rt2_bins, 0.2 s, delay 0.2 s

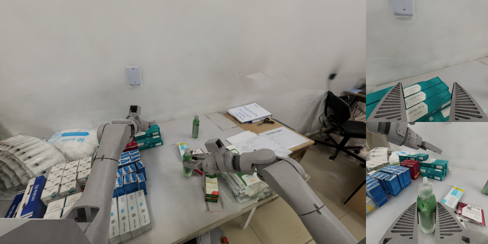R 270 -14 106, 54 68 -50, 78 -62 0, 43. L 512 238 167, 90 0 -43, 0 -100 0, 119. Base. Camera -237 25 613, 86 -2 -51, -1 -100 2

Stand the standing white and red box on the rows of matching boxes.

0 128 129 151 128 128 128 172 115 116 123 128 130 117 3 128 128 128
